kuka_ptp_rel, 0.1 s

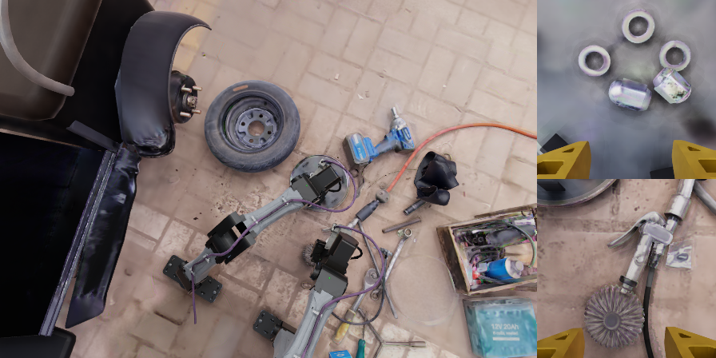R joints 2 78 61 -51 -4 -6, 303 -154 151, 37 8 -93, 15 -99 -3, 39. L joints -26 128 104 -50 -6 -18, 459 -23 62, 30 -3 -95, -12 -99 -1, 40. Camera 197 -24 1295, 17 12 -98, 50 -86 -1

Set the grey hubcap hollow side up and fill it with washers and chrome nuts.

R: GRIP(40.2)
L: PTP_REL {A1 0.03, A2 -2.33, A3 -1.46, A4 1.19, A5 0.27, A6 1.29}
L: GRIP(39.6)
